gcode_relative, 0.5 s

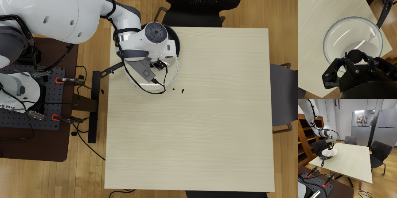R 569 187 171, -3 1 -100, -78 62 3, 58. Camera 574 -84 1103, -1 10 -99, 100 6 0

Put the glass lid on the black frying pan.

G91 G1 X-1.7 Y45.4 Z0.0 A0.0 B0.0 C-0.3 S18.5
